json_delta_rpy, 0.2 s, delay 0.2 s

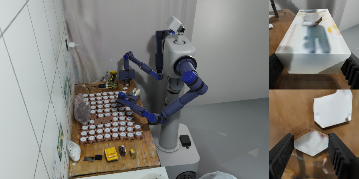R 371 -312 26, -1 11 -99, 100 6 0, 34. L 335 -96 43, -46 -82 -35, -87 50 -1, 51. Camera 515 1619 1291, -9 -82 -56, -99 11 0

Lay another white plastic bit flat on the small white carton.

{"right": {"position": {"x": -6.9, "y": 2.5, "z": 19.9}, "grip": 0.00}, "left": {"grip": 0.14}}
